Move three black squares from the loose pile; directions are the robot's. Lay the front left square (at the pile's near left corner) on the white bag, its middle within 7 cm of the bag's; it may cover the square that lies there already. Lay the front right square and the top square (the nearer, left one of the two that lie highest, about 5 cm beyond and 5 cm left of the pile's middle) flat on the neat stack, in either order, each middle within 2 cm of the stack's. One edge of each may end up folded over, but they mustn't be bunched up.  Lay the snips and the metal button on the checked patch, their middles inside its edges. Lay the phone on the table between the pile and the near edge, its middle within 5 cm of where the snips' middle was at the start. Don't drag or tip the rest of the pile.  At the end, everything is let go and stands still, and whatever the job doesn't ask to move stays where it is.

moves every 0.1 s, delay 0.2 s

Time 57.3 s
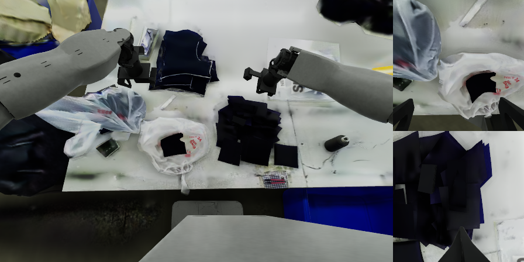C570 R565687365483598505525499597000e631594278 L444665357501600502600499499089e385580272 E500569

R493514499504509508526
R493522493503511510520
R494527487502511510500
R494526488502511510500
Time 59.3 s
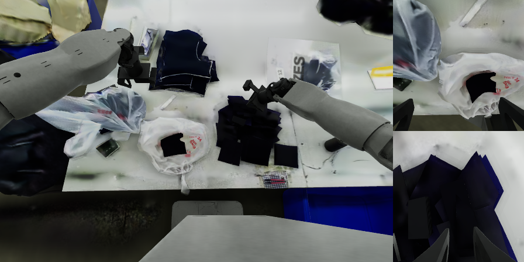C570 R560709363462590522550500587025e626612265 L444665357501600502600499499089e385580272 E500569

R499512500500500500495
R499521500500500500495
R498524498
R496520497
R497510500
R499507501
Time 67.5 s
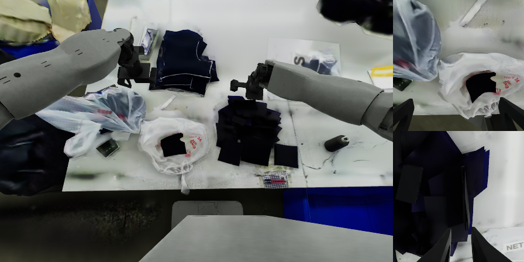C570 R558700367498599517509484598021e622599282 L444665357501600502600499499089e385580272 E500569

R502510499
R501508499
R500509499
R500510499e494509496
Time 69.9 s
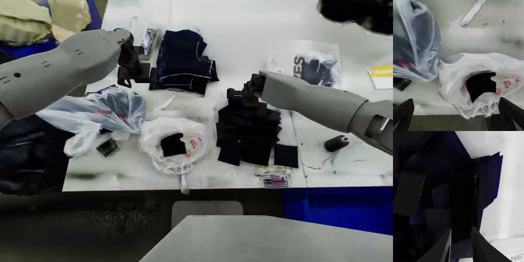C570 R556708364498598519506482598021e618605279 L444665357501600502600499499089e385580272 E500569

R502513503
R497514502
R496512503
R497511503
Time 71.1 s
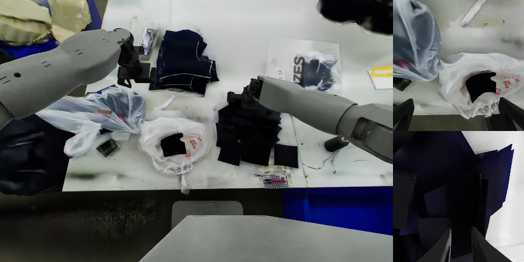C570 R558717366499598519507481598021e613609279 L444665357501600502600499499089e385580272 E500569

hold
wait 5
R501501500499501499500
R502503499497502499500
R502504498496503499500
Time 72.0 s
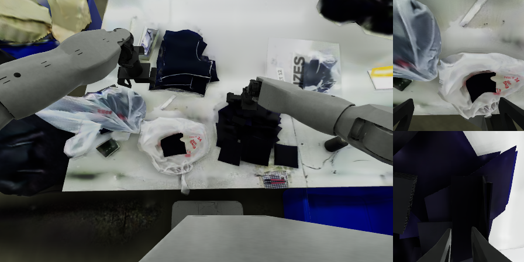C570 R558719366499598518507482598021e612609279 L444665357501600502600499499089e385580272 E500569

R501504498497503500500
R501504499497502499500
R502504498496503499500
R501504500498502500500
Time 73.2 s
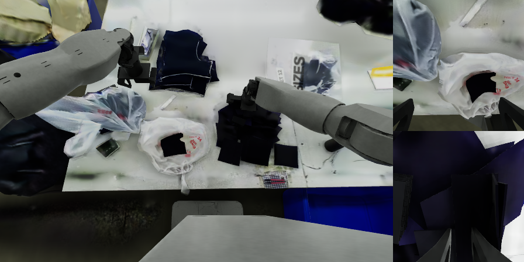C570 R559724365502599512512488599021e606611281 L444665357501600502600499499089e385580272 E500569

R500500499500500500491
R500500499499500500492
R501500499499500500492
hold
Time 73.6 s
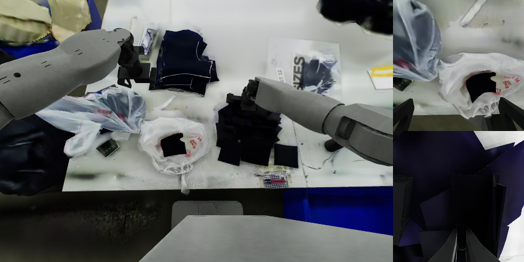C570 R559724365501599512512488599009e606611281 L444665357501600502600499499089e385580272 E500569

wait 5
R500493498
R499486496499500500492
R498480491498500500492
R502477491497501500492
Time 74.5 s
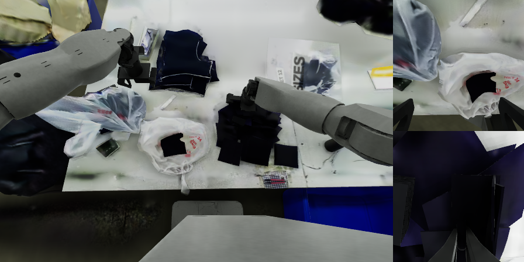C570 R558724364501599510511490599009e607611281 L444665357501600502600499499089e385580272 E500569

R502475492
R502474493498500500492
R501473493497500500492
R501471495497500500492
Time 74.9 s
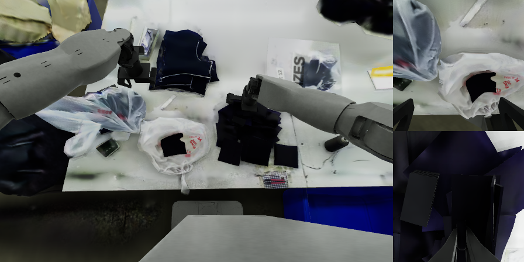C570 R557716359500600506512494599009e613608280 L444665357501600502600499499089e385580272 E500569

R501470498498500500492
R500470497498500500492
R501481499
R501492501
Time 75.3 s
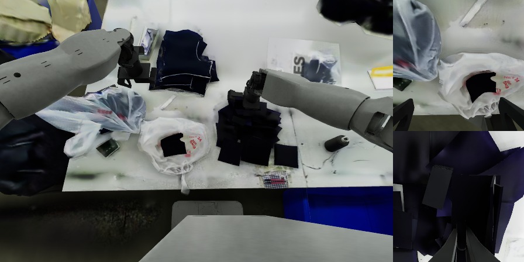C570 R557706356500600501511499599009e618603281 L444665357501600502600499499089e385580272 E500569

R502498501
hold
Re500503497
Re500503497
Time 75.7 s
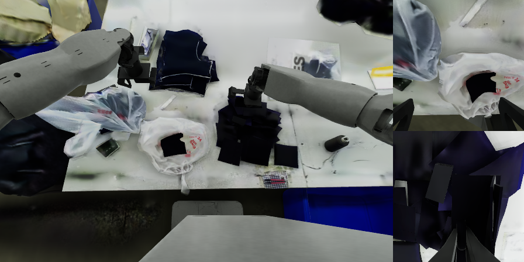C570 R557702357500600501511499599009e620601281 L444665357501600502600499499089e385580272 E500569

R500501498
hold
hold
hold
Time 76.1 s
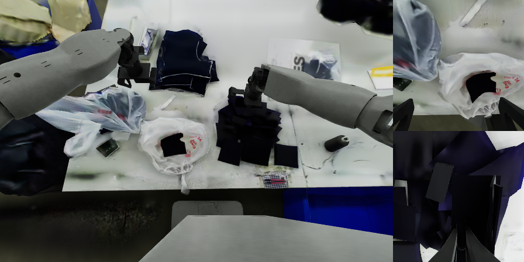C570 R557703357500600501511499599009e621601281 L444665357501600502600499499089e385580272 E500569

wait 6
R513499494499500501492
R527499487497500501492
R528499488
R531499489498501499492
R530499486497500500492
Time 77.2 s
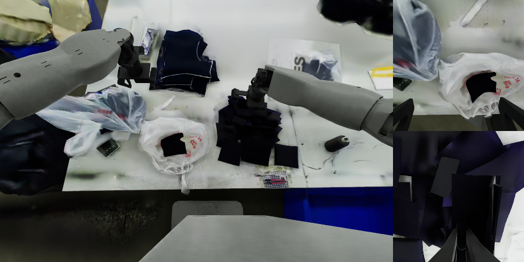C569 R562703355500600499512501599009e624601280 L444665359501600502600499499089e385580273 E500569

R521499488
R524499487497501501492
R529498485497501501492
R523499488
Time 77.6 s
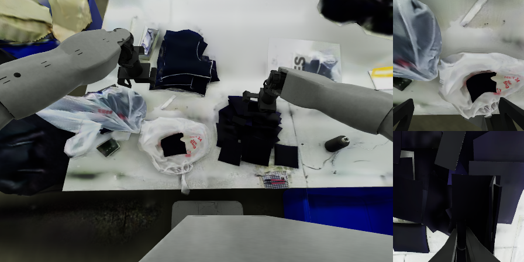C569 R573703351500600496513504599009e631599276 L445665359501600502600499499089e385580273 E500569

R528499489497500500492
R530499485496500501492
R522498489
R527498489498501500492
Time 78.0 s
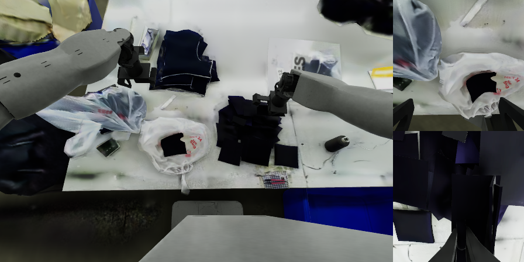C569 R583703346499600492513508599009e637596272 L445665359501600502600499499089e385580273 E500569

R530498486497500500492
R522499487
R526500487494501501492e509498490
R529500486490500502492e506498493
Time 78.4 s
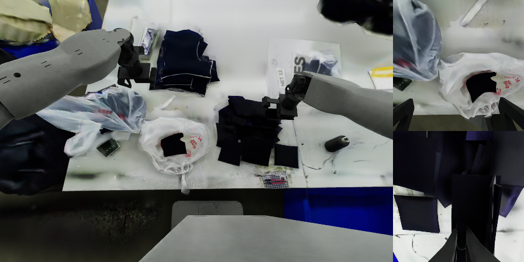C569 R593702342499599489513511598009e642594268 L445665359501600502600499499089e385580273 E500569

R522502489492500501492
R525502489492500501492
R528500488490500502492
R524500491492500501492
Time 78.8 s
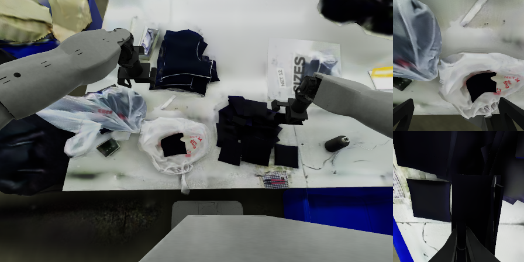C569 R601703336497597477513523596009e644593266 L445665359501600502600499499089e385580273 E500569

R523500495491501501492
R519499495489500502492
R514500499492500501492
R508500499491500502492
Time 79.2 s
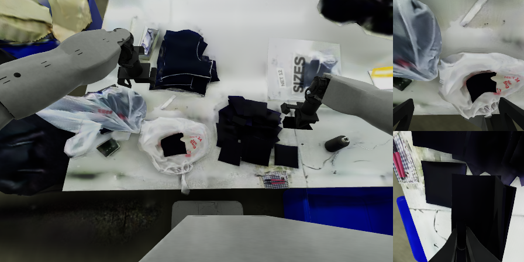C569 R612704331495593463513537592009e644593266 L445665359501600502600499499089e385580273 E500569

R506499498487500503492e480511513
R507501500486500502492e476513516
R505502500489500502492
R503503498490499502492
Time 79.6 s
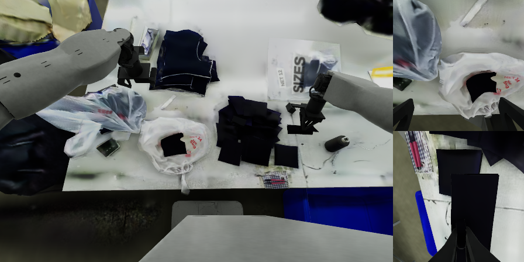C569 R617704329493585448512552584009e639595270 L445665359501600502600499499089e385580273 E500569

R503502498490499502492
R505501499491500502492
R503501500491500502492
R501500500494500501492
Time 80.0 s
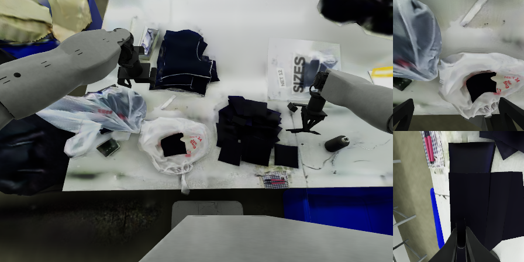C569 R620705328492576436510564576009e631600275 L445665359501600502600499499089e385580273 E500569

R498501501
R496500501
hold
hold
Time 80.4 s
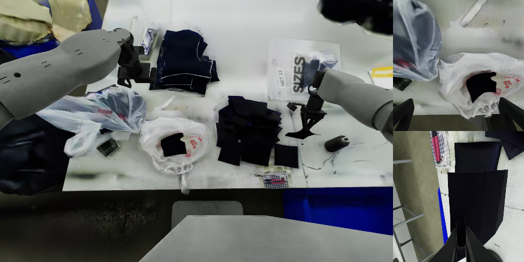C569 R619705329491572431510570571009e625602278 L445665359501600502600499499089e385580273 E500569

hold
hold
hold
hold
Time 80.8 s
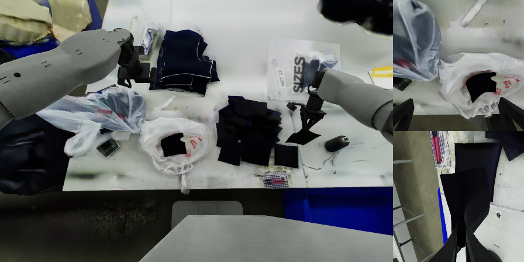C569 R619705329491572431509570571009e624602279 L445665359501600502600499499089e385580273 E500569

hold
hold
hold
hold
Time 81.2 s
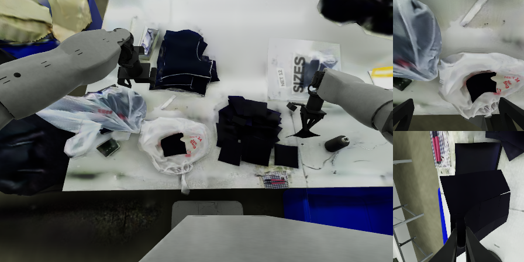C569 R619705328491572431509570571009e624602278 L445665359501600502600499499089e385580273 E500569

hold
hold
hold
hold
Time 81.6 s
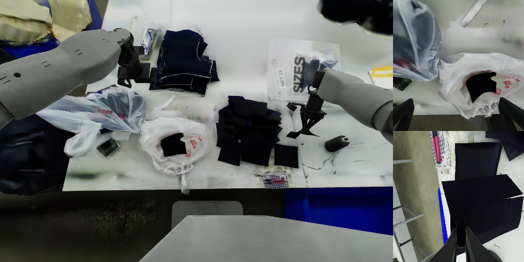C569 R619705328491572431509570571009e624602278 L445665359501600502600499499089e385580273 E500569

hold
hold
hold
hold
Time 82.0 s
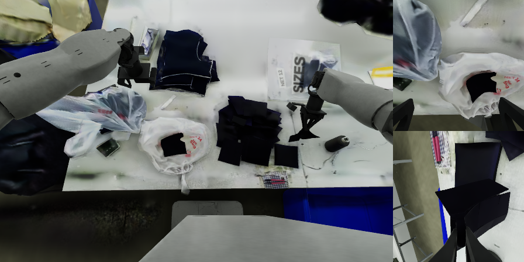C569 R619705328491572431509570571009e624602278 L445665359501600502600499499089e385580273 E500569

hold
hold
hold
hold
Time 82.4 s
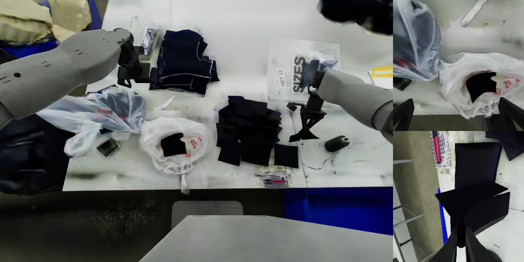C569 R619705328491572431509570571009e624602278 L445665359501600502600499499089e385580273 E500569

hold
hold
hold
hold
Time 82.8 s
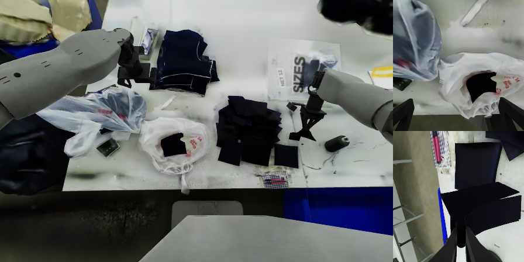C569 R619705328491572431509570571009e624602278 L445665359501600502600499499089e385580273 E500569

hold
hold
hold
hold
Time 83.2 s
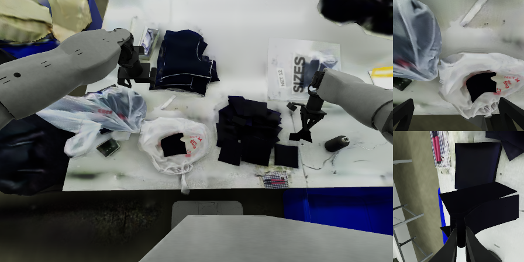C569 R619705328491572431509570571009e624602278 L445665359501600502600499499089e385580273 E500569

hold
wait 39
R504498498502495502492
R507497495505489504492
R511496493506487504492
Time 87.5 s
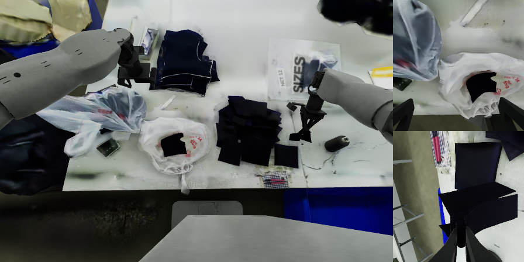C569 R619705328491572431508570571009e625602278 L445665359501600502600499499089e385580273 E500569

R513495493506487504492
R512495495506487504492
R511494496507487505492
R510495495507487505492
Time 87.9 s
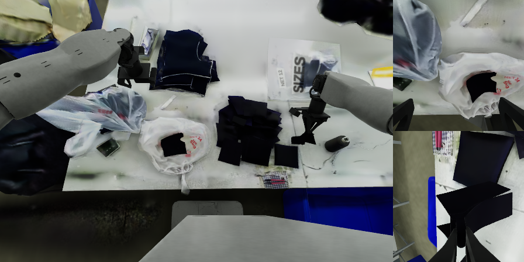C569 R623705325498576435491564576009e633599274 L445665359501600502600499499089e385580273 E500569

R510495494506487504492
R511495494506488504492
R509495495506488505492
R509496495506487505492e517494481
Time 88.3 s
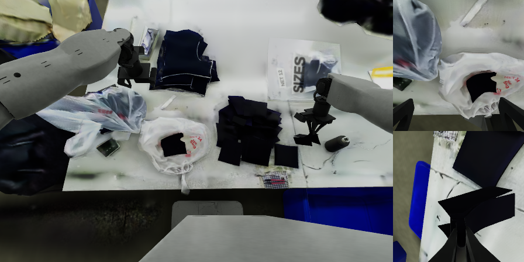C569 R626704323504582443473556578009e641594269 L445665359501600502600499499089e385580273 E500569

R510496494506487504492e517495480
R508498491506487505492
R509501486505487504492
R510500488506487504492
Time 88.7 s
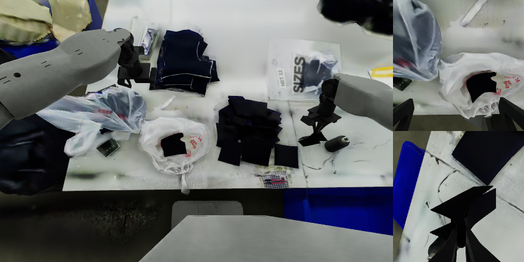C569 R629702324508588453455546577009e647591264 L445665359501600502600499499089e385580273 E500569

R510497491506488505492
R509497491506487505492
R510497491506487504492e514494478
R509498489506487504492e514495478
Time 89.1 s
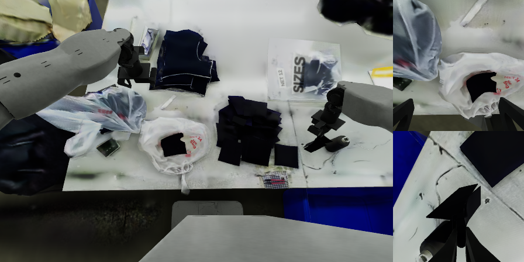C569 R632702320511592462439536570009e653588257 L445665359501600502600499499089e385580273 E500569

R508502485505488505492
R509502483504487504492
R509499488505487504492
R508498490506487505492
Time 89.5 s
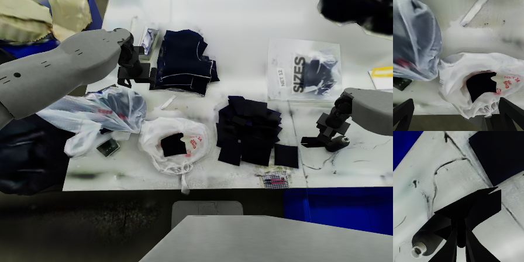C569 R635702317511596473424526560009e658585250 L445665359501600502600499499089e385580273 E500569

R508499490506488505492
R509500488505488504492
R509500487505488504492
R507499488506487504492
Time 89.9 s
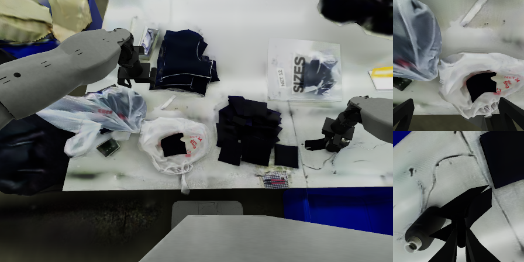C569 R638702315509598483413516547009e663581244 L445665359501600502600499499089e385580273 E500569

R508499488506487504492
R508499488505488504492
R507499489504491503492
R505499491503492503492
